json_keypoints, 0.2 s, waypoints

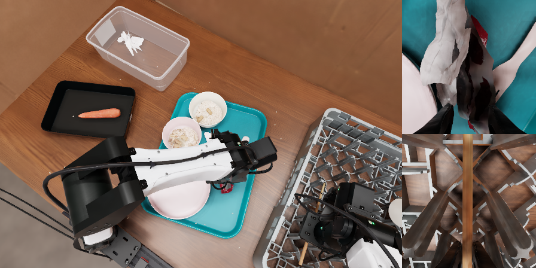R 293 -197 74, 5 1 -100, 7 -100 -1, 7. L 306 75 63, 12 11 -99, 60 -80 -1, 25. Camera 133 27 773, 31 21 -93, 55 -84 -1
{"right": {"points": [286.9, -198.0, 193.5, 292.0, -183.1, 73.7, 294.0, -210.2, 73.5]}, "left": {"points": [292.2, 62.5, 181.2, 320.0, 57.2, 62.4, 292.9, 93.4, 63.1]}}

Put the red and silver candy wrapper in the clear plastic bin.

{"right": {"points": [286.9, -198.0, 193.5, 292.2, -185.3, 73.7, 293.9, -208.0, 73.6]}, "left": {"points": [291.4, 65.1, 173.1, 317.2, 61.6, 53.7, 289.5, 98.5, 55.5]}}
